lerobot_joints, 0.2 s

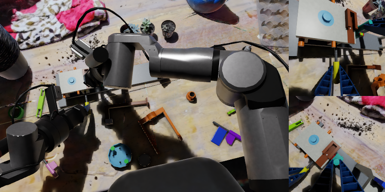R joints -97 -31 85 -77 -79 51 -58, 494 85 95, 35 34 -87, 69 -72 0, 13. L joints -79 80 -102 -126 -163 -25 147, 398 145 45, 54 -41 -74, 1 -87 50, 13. Camera 144 -7 841, 30 -6 -95, -21 -98 0
{"right_j1.pos": -97.2, "right_j2.pos": -31.4, "right_j3.pos": 85.3, "right_j4.pos": -77.2, "right_j5.pos": -78.6, "right_j6.pos": 51.1, "right_j7.pos": -58.2, "right_grip.pos": 13, "left_j1.pos": -78.6, "left_j2.pos": 80.0, "left_j3.pos": -102.5, "left_j4.pos": -125.8, "left_j5.pos": -163.4, "left_j6.pos": -25.3, "left_j7.pos": 147.0, "left_grip.pos": 13}

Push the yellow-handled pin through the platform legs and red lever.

{"right_j1.pos": -97.2, "right_j2.pos": -31.4, "right_j3.pos": 85.3, "right_j4.pos": -77.2, "right_j5.pos": -78.6, "right_j6.pos": 51.1, "right_j7.pos": -58.2, "right_grip.pos": 0, "left_j1.pos": -79.5, "left_j2.pos": 79.4, "left_j3.pos": -102.8, "left_j4.pos": -124.4, "left_j5.pos": -162.4, "left_j6.pos": -24.4, "left_j7.pos": 147.6, "left_grip.pos": 0}
